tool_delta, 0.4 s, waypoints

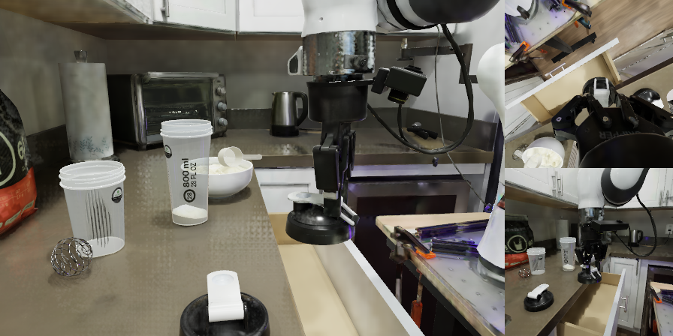R 116 170 465, 5 100 0, -42 2 -90, 44. Camera 270, 0 25 97, 100 0 0

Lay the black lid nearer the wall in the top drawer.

R520464541498495484460
